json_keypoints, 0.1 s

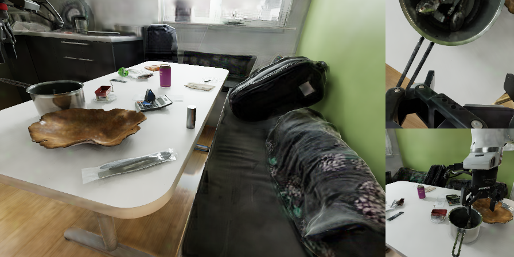R 377 320 200, -3 0 -100, -49 -87 1, 88. Camera 260 -494 331, 70 53 -49, 63 -78 6
{"arm": {"points": [379.9, 320.5, 319.7, 402.9, 367.3, 199.0, 350.5, 273.1, 200.6]}}

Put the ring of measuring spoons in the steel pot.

{"arm": {"points": [374.8, 319.0, 322.0, 401.0, 364.8, 201.6, 347.7, 271.8, 202.4]}}
